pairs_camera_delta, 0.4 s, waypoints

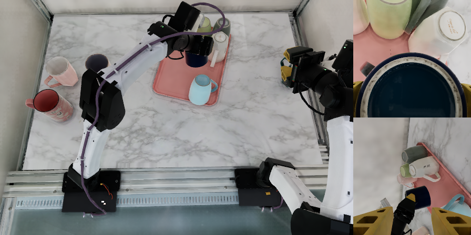R 310 -160 611, -24 -56 79, 15 79 60, 37. L 73 -270 795, 43 -21 88, 88 30 -36, 86. Camera 810, 0 -32 -95

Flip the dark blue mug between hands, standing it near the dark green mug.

R: position x=-98 y=-22 z=-69 rotation rx=+31.9 ry=-14.3 rz=-9.2 grip=+1 | L: position x=-8 y=+3 z=-141 rotation rx=-19.3 ry=+24.9 rz=-11.3 grip=-41
